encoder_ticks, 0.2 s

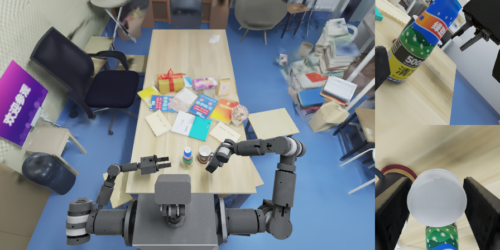R joints 30 81 126 100 124 -30 1, 358 -184 142, 9 20 -98, -86 51 3, 40. L joints 63 68 108 93 80 64 20, 376 72 145, 20 -97 -10, -72 -22 66, 86. Camera -157 -41 1295, 57 -1 -82, -1 -100 0
2389,2966,3484,3189,3463,1703,2059,40,2760,2825,3281,3110,2954,2772,2270,86

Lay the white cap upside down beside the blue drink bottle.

2446,2900,3514,3257,3463,1775,2039,0,2775,2814,3229,3053,2818,2829,2173,86
